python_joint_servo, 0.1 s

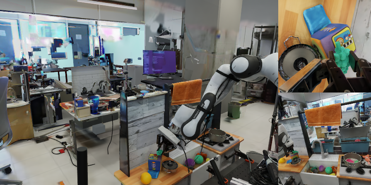R joints -6 53 18 -109 -19 183 91, 668 194 236, 35 28 -89, 86 29 43, 32. Camera -146 912 860, 80 -55 -23, -57 -82 0
arm.servo_j([-0.110, 0.929, 0.308, -1.903, -0.332, 3.193, 1.580])
arm.gripper.move(0.032)

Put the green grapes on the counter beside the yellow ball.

arm.servo_j([-0.022, 0.903, 0.286, -1.847, -0.273, 3.082, 1.568])
arm.gripper.move(0.000)
